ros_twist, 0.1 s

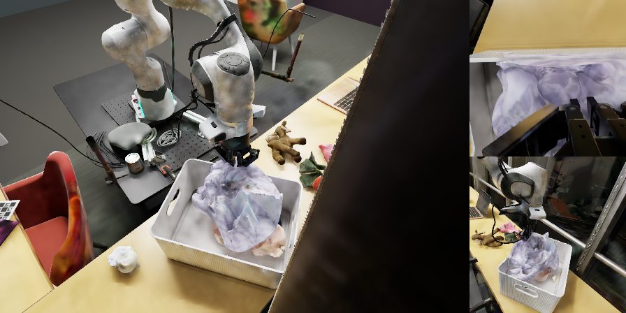R 562 7 210, 1 3 -100, 80 60 2, 12. Camera 964 -311 827, -53 41 -74, 61 79 0

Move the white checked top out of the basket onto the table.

twist: {linear: {x: -0.001, y: 0.001, z: 0.205}, angular: {x: 0.03, y: 0.01, z: 0.00}}
gripper: {position: 0.000}
